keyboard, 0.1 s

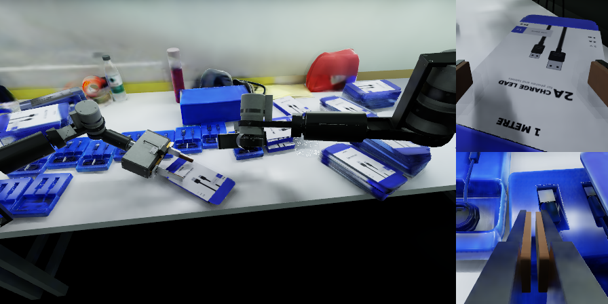R 30 503 612, -8 61 79, 99 -1 11, 3. L -134 496 459, 92 30 -25, -26 0 -96, 74. Base. Camera 536, 0 68 73, 100 0 0

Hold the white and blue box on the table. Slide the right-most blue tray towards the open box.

R> s1 x1 L> a1
